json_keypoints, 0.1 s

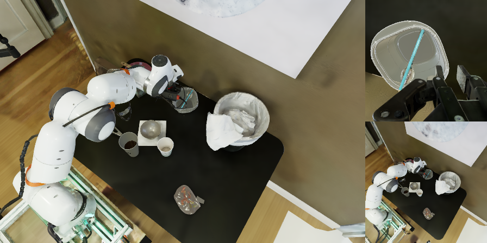R 737 61 182, 22 2 -98, -41 91 -7, 25. Camera 164 -451 1291, 38 28 -88, 63 -78 2
{"arm": {"points": [710.8, 58.8, 299.6, 746.0, 40.7, 184.1, 727.4, 81.9, 180.9]}}

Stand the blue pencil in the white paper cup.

{"arm": {"points": [753.8, 35.8, 276.4, 786.7, 17.3, 160.2, 774.3, 61.7, 158.7]}}
